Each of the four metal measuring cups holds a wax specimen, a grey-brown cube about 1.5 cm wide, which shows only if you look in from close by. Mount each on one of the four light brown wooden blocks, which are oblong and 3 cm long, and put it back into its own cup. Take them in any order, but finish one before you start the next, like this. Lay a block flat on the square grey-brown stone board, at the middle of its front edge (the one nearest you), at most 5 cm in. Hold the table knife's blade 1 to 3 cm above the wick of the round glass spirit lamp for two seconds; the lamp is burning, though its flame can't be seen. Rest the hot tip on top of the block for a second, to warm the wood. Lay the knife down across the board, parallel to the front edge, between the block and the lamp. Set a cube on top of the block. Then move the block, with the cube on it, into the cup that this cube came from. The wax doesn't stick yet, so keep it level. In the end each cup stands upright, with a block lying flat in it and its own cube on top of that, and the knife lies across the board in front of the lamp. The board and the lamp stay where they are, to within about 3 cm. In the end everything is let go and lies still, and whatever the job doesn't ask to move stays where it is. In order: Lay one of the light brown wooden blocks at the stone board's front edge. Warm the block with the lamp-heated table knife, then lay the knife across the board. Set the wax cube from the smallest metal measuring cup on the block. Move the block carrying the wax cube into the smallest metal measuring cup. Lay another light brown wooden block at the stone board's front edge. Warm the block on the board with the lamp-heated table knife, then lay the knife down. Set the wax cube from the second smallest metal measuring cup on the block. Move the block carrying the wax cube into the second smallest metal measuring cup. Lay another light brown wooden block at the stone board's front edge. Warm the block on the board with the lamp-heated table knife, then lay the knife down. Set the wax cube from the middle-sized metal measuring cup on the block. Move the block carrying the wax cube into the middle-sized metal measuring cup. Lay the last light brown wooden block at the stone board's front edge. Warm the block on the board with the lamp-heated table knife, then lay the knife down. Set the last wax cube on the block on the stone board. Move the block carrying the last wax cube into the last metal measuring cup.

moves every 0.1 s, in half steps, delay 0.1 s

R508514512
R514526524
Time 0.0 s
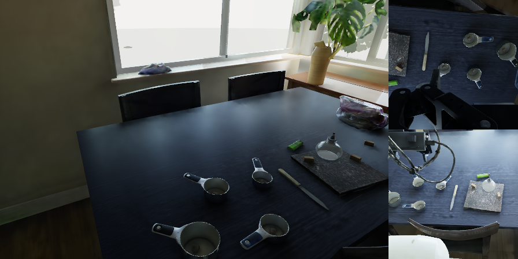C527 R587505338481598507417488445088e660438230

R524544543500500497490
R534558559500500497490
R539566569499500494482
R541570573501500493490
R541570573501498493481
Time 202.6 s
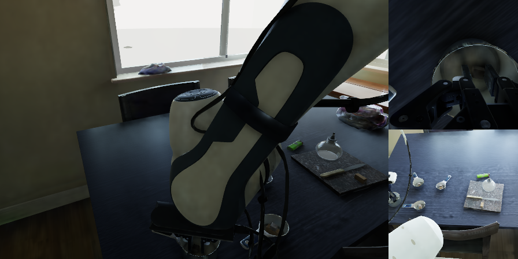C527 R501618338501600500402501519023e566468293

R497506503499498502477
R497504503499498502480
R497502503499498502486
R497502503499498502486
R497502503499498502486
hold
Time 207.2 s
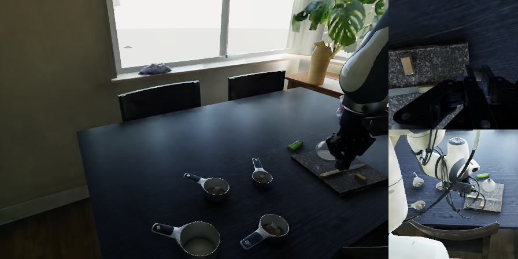C527 R605598387500600500403500476015e614443317

R582486529498488499490
R557488519498490499490
R548496511497490497490
R540500508496490499490
R538504508494492498490
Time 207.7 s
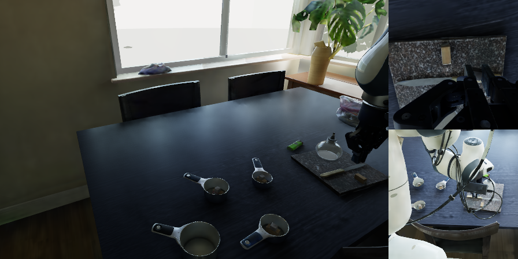C527 R617597393499600502404500471015e620443320

R538504508494492498490
R526502503494494498490
R518506500494494498490
R513506497494496498490
R513508497494496498490
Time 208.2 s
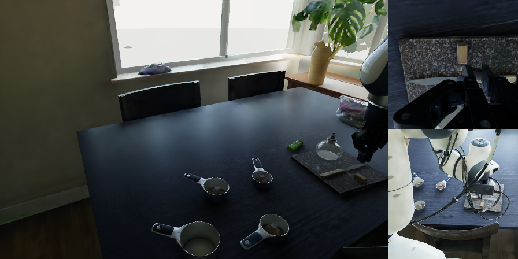C527 R622599395499600502405500469015e622445322

R514510499496496499490
R515510497496496499490
R516510500496496499490
R511506499
R507502498
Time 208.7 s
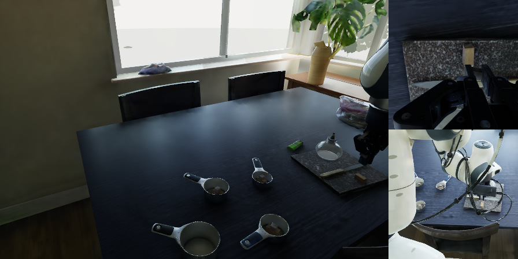C527 R624601396499600501405499468015e623446324

R503500497
R501496496
R501496496
R502496494
R502496494
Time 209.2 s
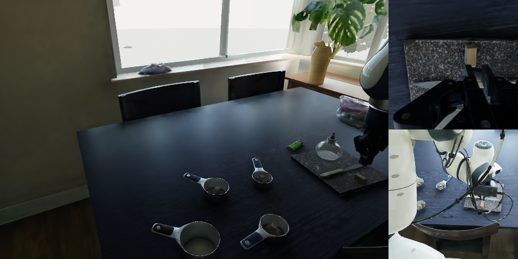C527 R625602396499600500406500466015e623447325

R501496496
R500496497
R500496497
R498496499
R498496499
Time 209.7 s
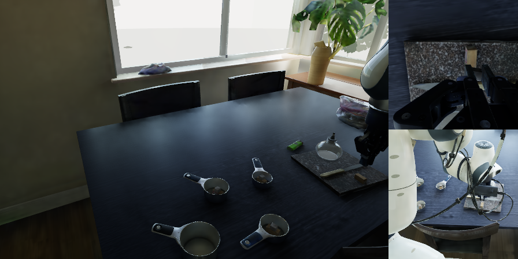C527 R625602396500600499406500466015e624447325

R498496499
R498496499
R500496497
hold
hold
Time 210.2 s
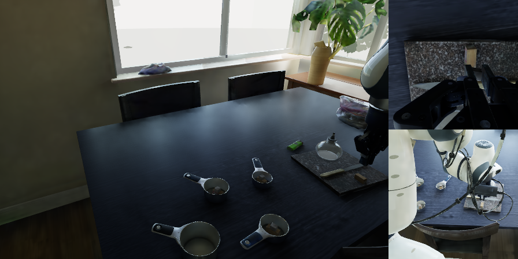C527 R625601396500600499406499467015e624446324

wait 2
R500518497
R500534500
R500550500
R502560501
R502558507
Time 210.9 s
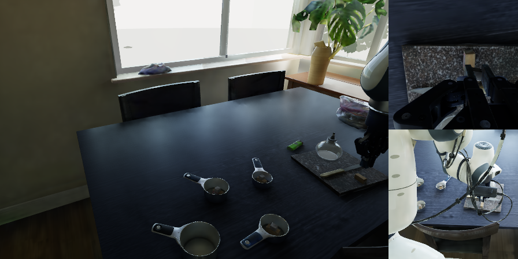C527 R625604393500600497406499466015e623447325

R503546515
R502532520506502499490
R501522521506502499490
R499516523507502501490
R499516520507502501490
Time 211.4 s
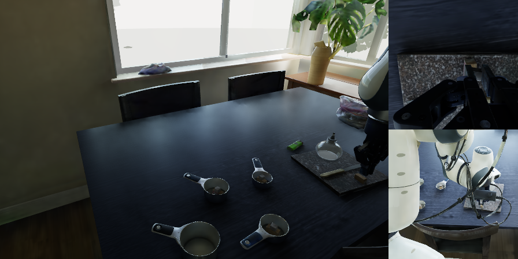C527 R625608393500600497406499467015e623450328

R499516520506502499490
R500520516
R498522512
R499520507
R496516505
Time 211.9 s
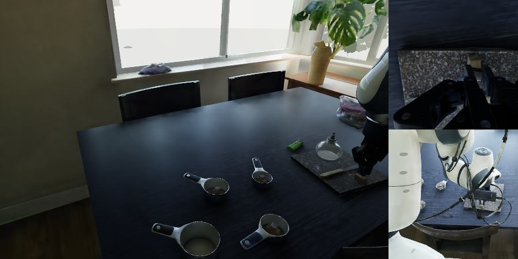C527 R625611395501600499406500467015e623452329

R497510503502500501514
R497506503502500501514
R499502502502500501514
R500502503502500501506
R500508503
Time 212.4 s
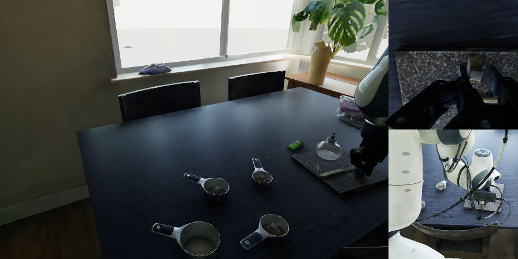C527 R625612395501600499406501467029e623453331

R500512503
R500516503
R500518503
R499520504
R499518504
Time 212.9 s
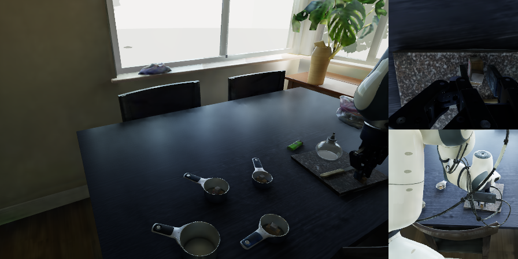C527 R625614395501600500405501467029e623455332

R499514504502500501472
R500508503502500501472
R500504503499498502475
R500500503499498502484
R500500500499498502484
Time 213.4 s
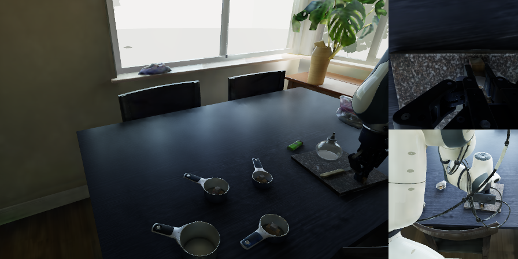C527 R625616396501600500405500468016e623456333

R498500499499498502484
hold
R500480497
R500460497
R498430496500494500490
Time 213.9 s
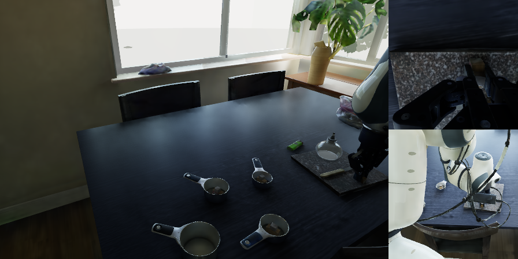C527 R625615396500600500405500467016e623455332

R496404492497490500490
R478398476497486500490
R462400461497484497490
R442426444498484496490
R428450433497484495490
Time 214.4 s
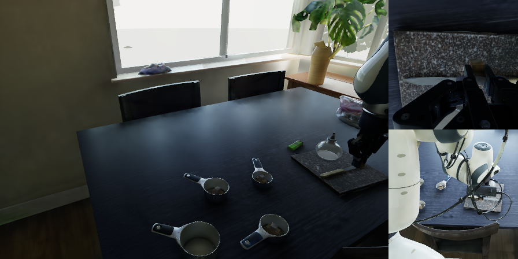C527 R619602397498600501408498461016e622448326

R423470430497484495490
R424480432497486495490
R425484437497486495490
R425484440499488494490
R422484443501488496490
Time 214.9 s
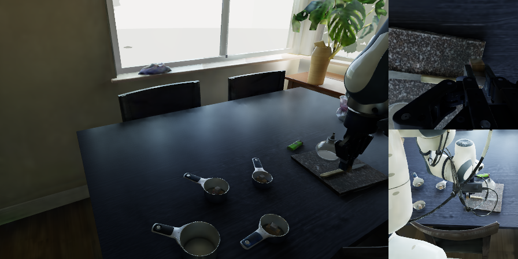C527 R604601388498600499412498452016e617445320

R419482444501488496490
R420482446503488497490
R421482448503488497490
R421482448503486497490
R423484449505486497490
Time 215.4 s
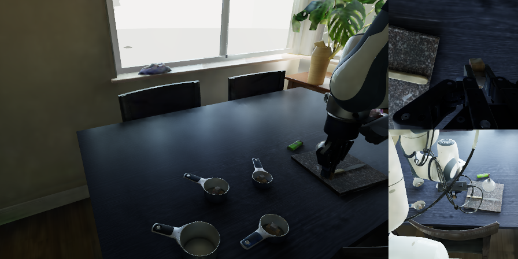C527 R587601380499600498417498444016e611444317

R423484449505488497490
R423484449505488497490
R423484449504488498490
R422484450504488498490
R422484453504488498490
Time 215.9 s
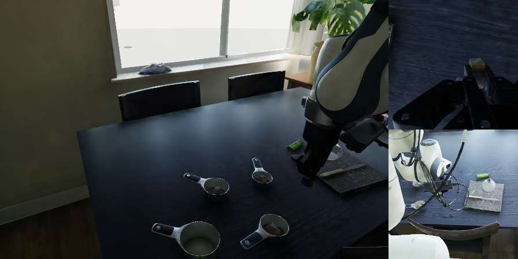C527 R569601371499600498423498436016e604443312

R421486455505486497490
R418486458505486497490
R418488458504488495490
R417490459503488497490
R420494459501488496490
